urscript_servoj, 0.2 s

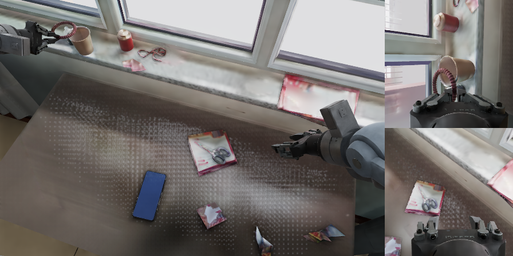R joints -89 -57 48 112 121 -21 -11, 504 -130 258, 37 37 -85, 71 -70 0, 59. L joints 132 12 -102 -65 -4 -13 39, 646 633 283, 77 0 -64, -64 0 -77, 10. Camera 123 1 916, 46 15 -87, 31 -95 0
servoj([-1.5558, -0.9881, 0.8429, 1.9486, 2.1040, -0.3733, -0.1840]) # right
rq_move(110) # right
servoj([2.3066, 0.2102, -1.7743, -1.1315, -0.0692, -0.2325, 0.6867]) # left
rq_move(230) # left

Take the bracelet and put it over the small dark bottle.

servoj([-1.5474, -1.0097, 0.8251, 1.9487, 2.1147, -0.3553, -0.1955]) # right
rq_move(108) # right
servoj([2.3372, 0.2808, -1.7673, -0.9629, -0.0981, -0.2622, 0.6702]) # left
rq_move(255) # left
